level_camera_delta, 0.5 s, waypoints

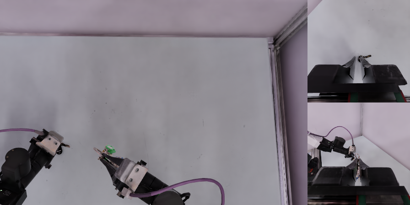R -112 719 13, -84 2 53, 54 1 84, 7. L -317 972 74, 34 60 72, 81 21 -55, 16. Camera 1016, 0 98 20, 100 0 0

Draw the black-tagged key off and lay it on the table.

R500500500500500500495 L500504495497500501501
